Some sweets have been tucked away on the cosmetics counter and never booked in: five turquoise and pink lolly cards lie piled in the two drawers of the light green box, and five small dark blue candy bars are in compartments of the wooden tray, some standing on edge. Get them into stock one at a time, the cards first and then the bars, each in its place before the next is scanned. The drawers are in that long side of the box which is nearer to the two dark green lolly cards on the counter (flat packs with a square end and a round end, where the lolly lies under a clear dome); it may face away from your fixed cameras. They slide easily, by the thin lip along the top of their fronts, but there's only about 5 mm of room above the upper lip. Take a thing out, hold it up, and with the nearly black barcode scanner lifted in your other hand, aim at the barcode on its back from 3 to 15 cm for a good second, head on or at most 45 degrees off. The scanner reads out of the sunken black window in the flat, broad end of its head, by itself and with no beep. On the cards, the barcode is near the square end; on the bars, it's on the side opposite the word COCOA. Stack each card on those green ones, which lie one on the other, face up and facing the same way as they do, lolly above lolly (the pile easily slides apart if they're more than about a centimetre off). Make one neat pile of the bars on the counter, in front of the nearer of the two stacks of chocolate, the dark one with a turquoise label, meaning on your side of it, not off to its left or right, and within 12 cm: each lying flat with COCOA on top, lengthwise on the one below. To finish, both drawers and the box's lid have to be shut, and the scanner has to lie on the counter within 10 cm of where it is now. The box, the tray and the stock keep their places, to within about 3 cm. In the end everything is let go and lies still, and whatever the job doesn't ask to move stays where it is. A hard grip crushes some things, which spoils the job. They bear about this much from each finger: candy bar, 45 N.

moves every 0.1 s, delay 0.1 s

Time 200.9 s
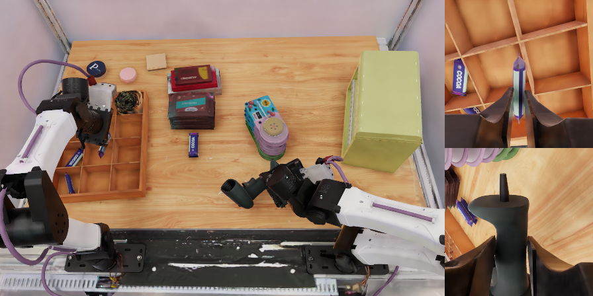C561 R522718346485570570543568441035 L417712372502591540598506481012

L532491475498479515490
L531490476500478516490
L530489479502478517490
L529488483503478518490
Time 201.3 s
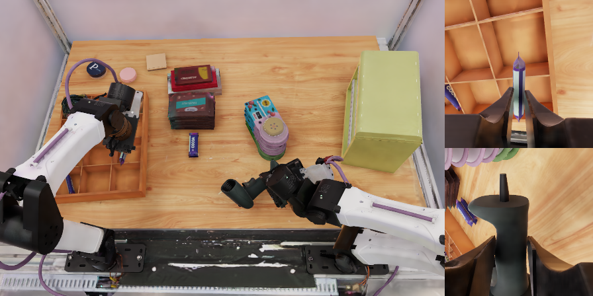C561 R522718346485570570543568441035 L431713365487592536598518490012

L517486490504481514490
L516488490505481515490
L517491487506481516490
L523494486505481518490
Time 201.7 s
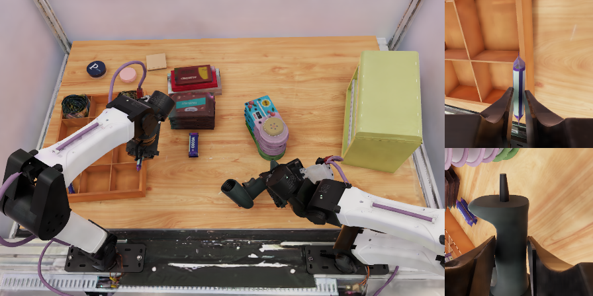C561 R522718346485570570543568441035 L440713362471590533595530502012

L527502483504482519490
L522506483504480520490
L513505485505481519490
L508510485504482519490
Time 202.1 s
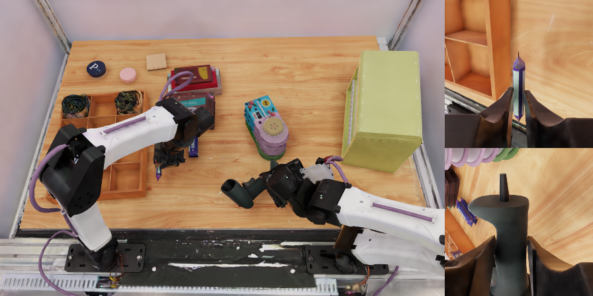C561 R522718346485570570543568441035 L452720356454585526589544513012

L505513485504482519490
L503512488504485517490
L500512491505489514490
L496510495505493510490
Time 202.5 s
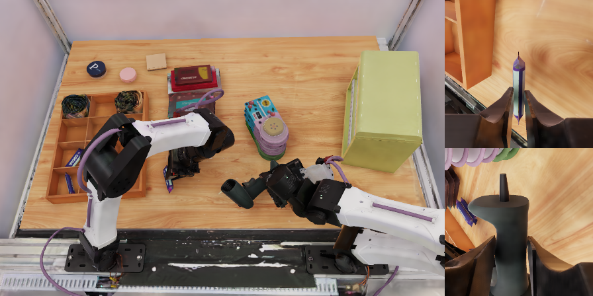C561 R522718346485570570543568441035 L456730352440578517580556524012

L495507499505496507490
L494510501504499506490
L495509501504500505490
L496508501503500504490
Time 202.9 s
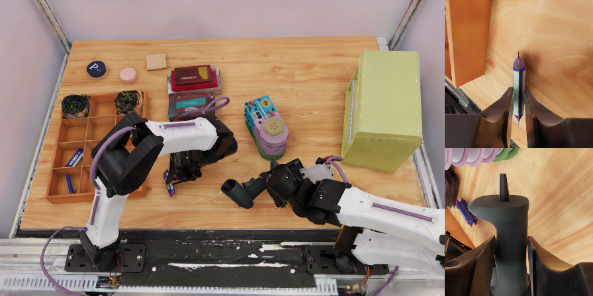C561 R522718346485570570543568441035 L455732351437576518577558527013

L496507500503499504490
L496506500503499503490
L496506500503499503490
L496506500503499503490
L496506500503499503522
L496506500503499503522
L496506500503499503520
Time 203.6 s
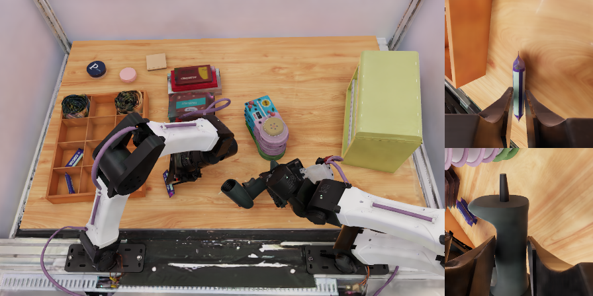C561 R522718346485570570543568441035 L455733352437575519577558527031

L496503499501499504500
L496503499501499503500
L496503499501499503500
L497503499501499503500
